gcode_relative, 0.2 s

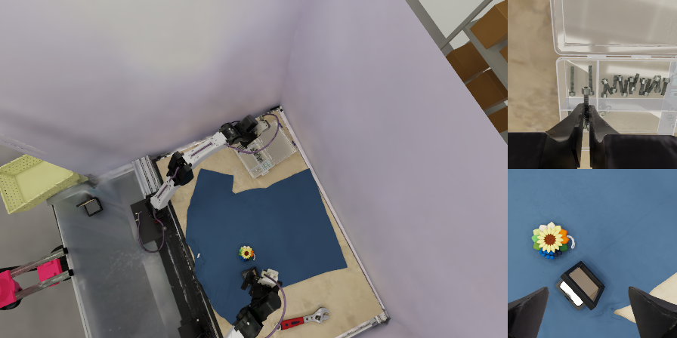R 330 -159 140, 39 51 -77, 73 -68 -9, 89. L 546 432 77, 48 7 -87, 16 -99 0, 5. Camera 385 24 1313, 10 21 -97, 91 -41 0

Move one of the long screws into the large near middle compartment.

T2 G91 G1 X-12.5 Y-26.2 Z3.7 A0.1 B-0.2 C-0.2 S0.0
